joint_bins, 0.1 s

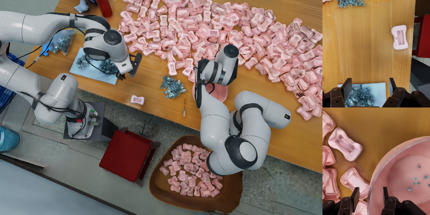R joints -24 -69 78 -169 75 113 83, 257 -306 95, 8 -1 -100, -99 12 -8, 44. L joints 68 54 -121 -157 48 112 16, 212 199 185, 0 0 -100, -96 28 0, 69. Camera -248 -21 1293, 24 1 -97, 5 -100 0

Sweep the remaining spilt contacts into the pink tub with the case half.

131 125 117 129 117 123 131 128 128 128 128 128 128 128 128 194
